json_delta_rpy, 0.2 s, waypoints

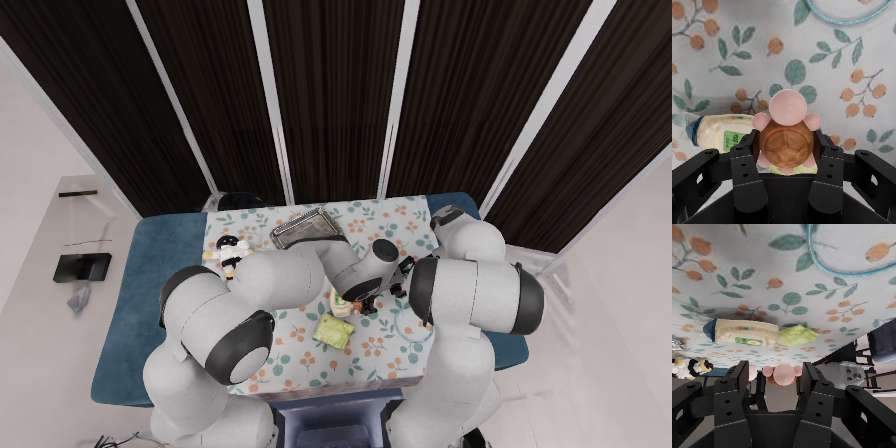R 377 -222 136, -21 78 -58, -97 -26 0, 48. L 336 -105 120, -1 13 -99, -97 -23 -2, 46. Camera -91 -13 1201, 56 -2 -83, -4 -100 -1

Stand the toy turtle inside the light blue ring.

{"right": {"grip": 0.56}, "left": {"position": {"x": 21.5, "y": -36.2, "z": -10.8}, "rotation": {"roll": 0.0, "pitch": 0.9, "yaw": 1.9}, "grip": 0.08}}
